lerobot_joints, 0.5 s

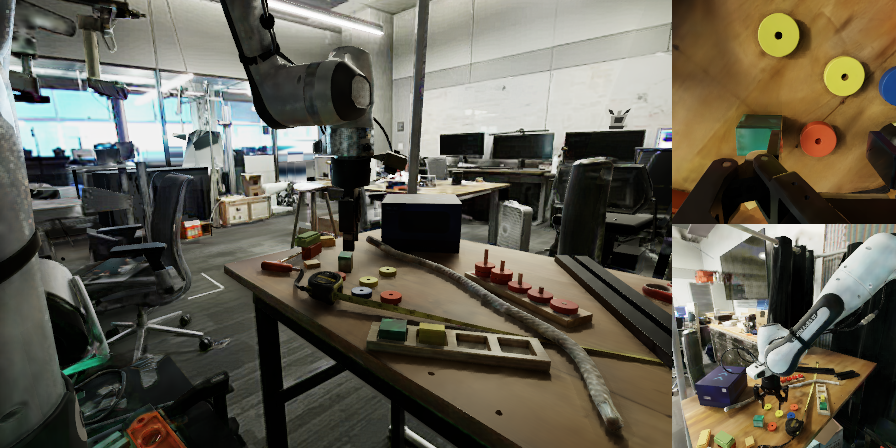R joints 4 12 16 -128 -4 140 -107, 515 192 76, 3 1 -100, -76 -65 -3, 60. Camera 62 -300 259, 63 75 -21, 76 -65 -2
{"j1.pos": 4.4, "j2.pos": 12.3, "j3.pos": 15.8, "j4.pos": -127.9, "j5.pos": -4.1, "j6.pos": 140.2, "j7.pos": -107.2, "grip.pos": 74}

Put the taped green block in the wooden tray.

{"j1.pos": 7.5, "j2.pos": 19.2, "j3.pos": 16.3, "j4.pos": -118.1, "j5.pos": -6.8, "j6.pos": 135.0, "j7.pos": -104.0, "grip.pos": 74}
